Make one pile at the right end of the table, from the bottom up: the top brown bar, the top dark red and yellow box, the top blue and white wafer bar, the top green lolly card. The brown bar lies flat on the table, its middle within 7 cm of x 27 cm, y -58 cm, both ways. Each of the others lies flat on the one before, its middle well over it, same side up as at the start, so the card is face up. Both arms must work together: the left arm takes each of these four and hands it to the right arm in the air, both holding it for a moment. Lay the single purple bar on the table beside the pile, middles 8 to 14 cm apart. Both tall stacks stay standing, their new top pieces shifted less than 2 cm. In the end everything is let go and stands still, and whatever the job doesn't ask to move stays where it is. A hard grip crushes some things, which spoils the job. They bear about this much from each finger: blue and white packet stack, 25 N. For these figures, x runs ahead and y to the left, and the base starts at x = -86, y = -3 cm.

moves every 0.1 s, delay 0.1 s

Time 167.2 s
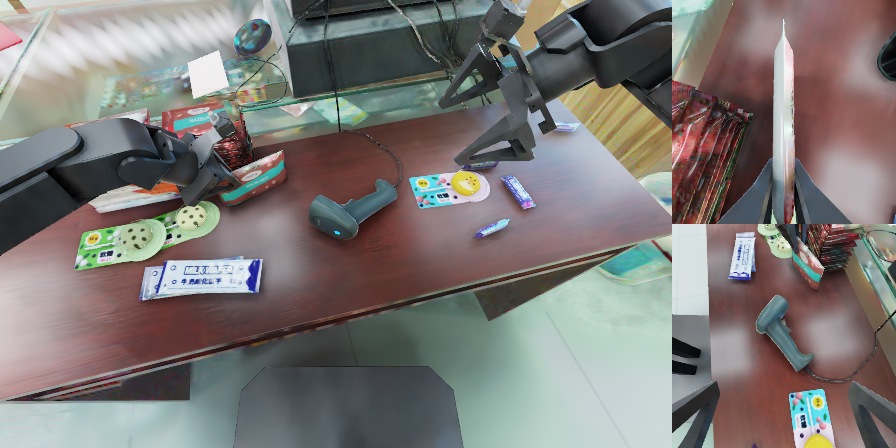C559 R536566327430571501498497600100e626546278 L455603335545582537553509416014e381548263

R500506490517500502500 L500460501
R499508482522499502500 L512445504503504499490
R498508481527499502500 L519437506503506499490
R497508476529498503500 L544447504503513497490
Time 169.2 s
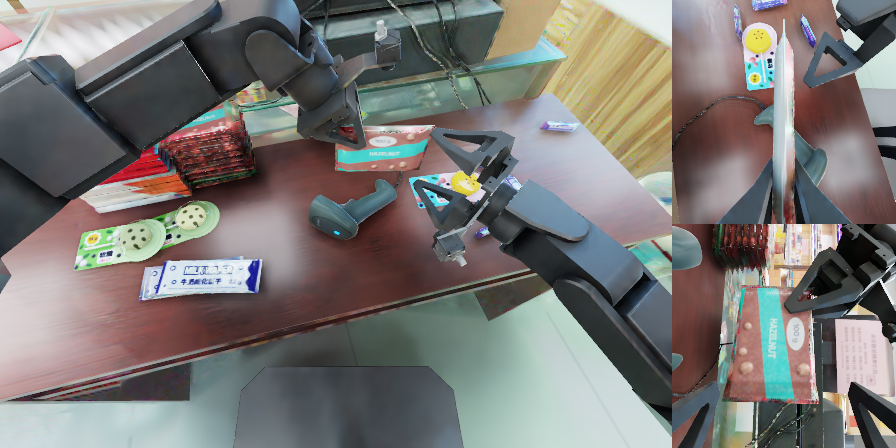C559 R530576324427500569500400499100e616586234 L509574331557582500502499400014e412545298

R500504499 L499496502
L500497501
hold
hold
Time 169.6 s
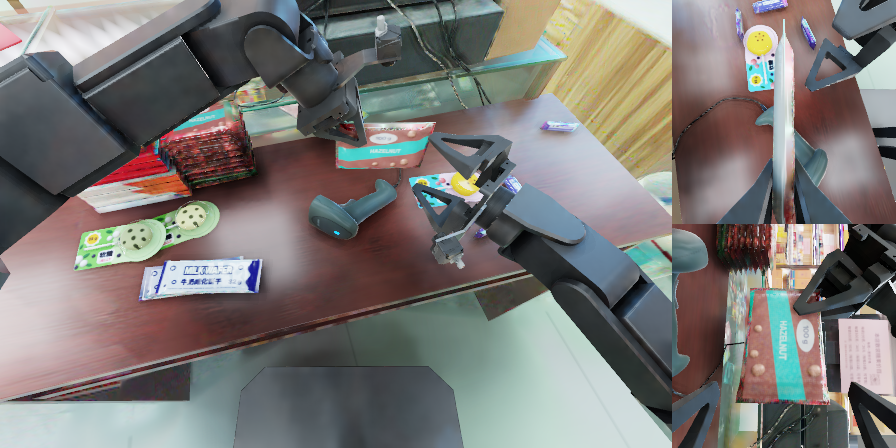C559 R530577323427501569500400500100e616586233 L509574331557582501502499400014e412545298

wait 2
R498500504
R495500508501499500500
R491499514
R491496519
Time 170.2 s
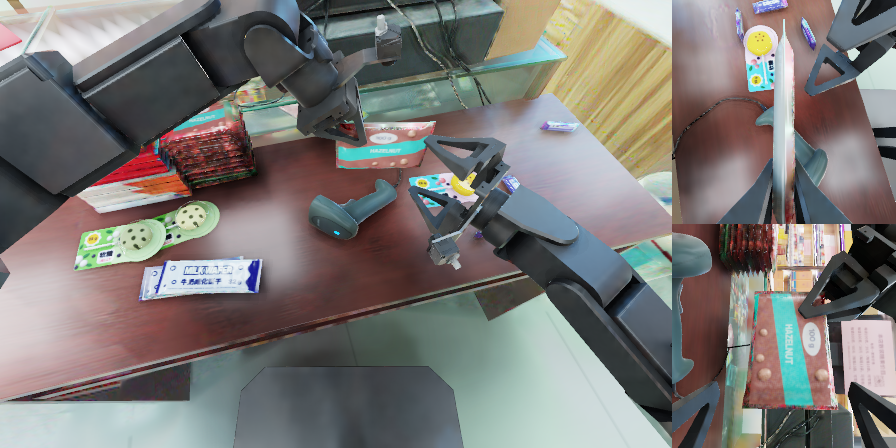C559 R528579325427501568500400502100e614587235 L509573331557582501502499400014e412544298

R491493518
R492495516 Le498492501
R494497513 Le497491502
R495496512 L498501500
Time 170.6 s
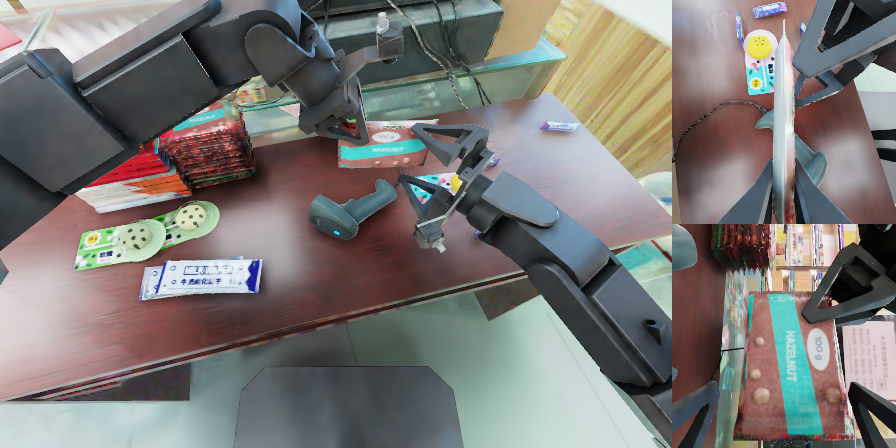C559 R525578329427500568501400501100e611589239 L510573331558581500502499400014e412544299

R497497509 L497502500
R498496507 L499502499
R500496505 L500502499
R501496504
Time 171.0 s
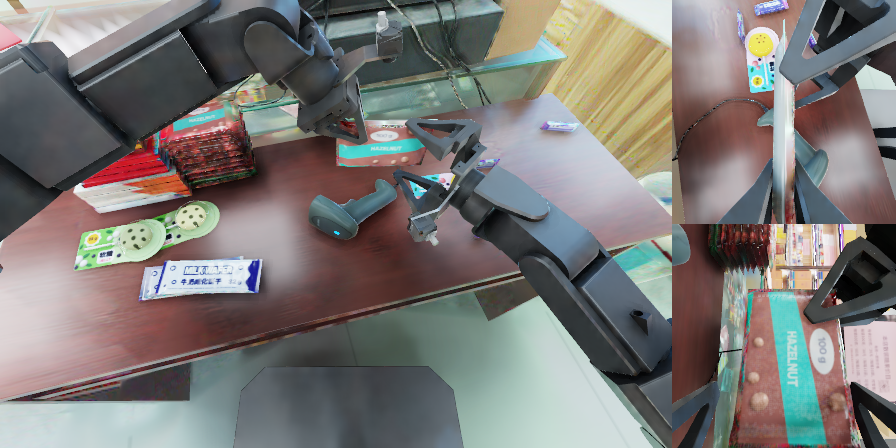C559 R523578331427500568501400501100e610589241 L510573331558582501502500400014e412542299

R501496503502500500492 L500502499
R500496503502500500492
R500498503501500499485
R500499502500500499485
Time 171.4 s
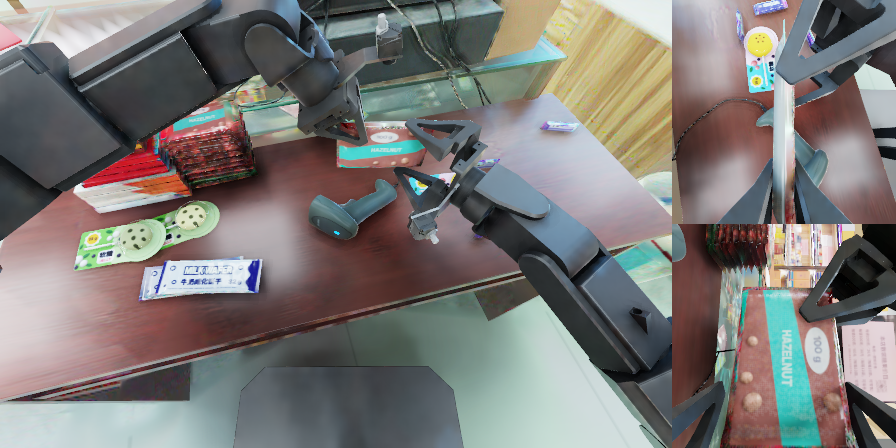C559 R523577332427499568500400499087e610589242 L510573331557582501502499400014e412542299

R500500500500500500485
R501500500500500500485
R501501500500500500492
R501501500500500500492
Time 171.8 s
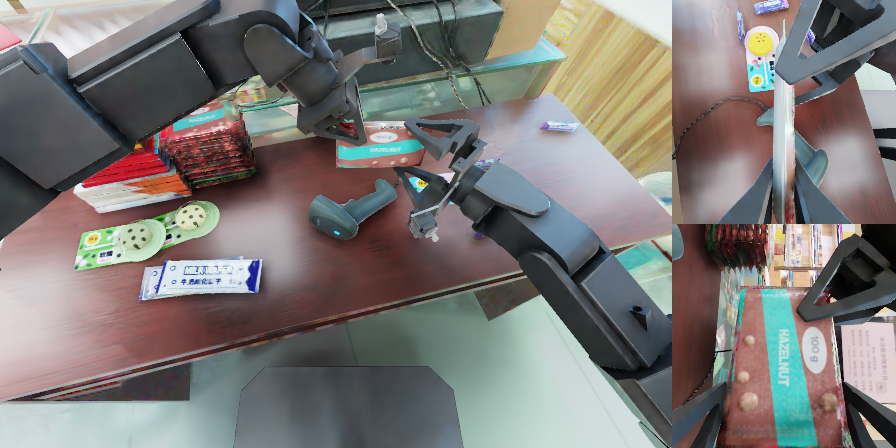C559 R523577332426499568500400499086e610589242 L509573331558582501502499400014e412542299

R501501500500500500492
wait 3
L500500500500500500527
L500500500500500500527
L500500500500500500522
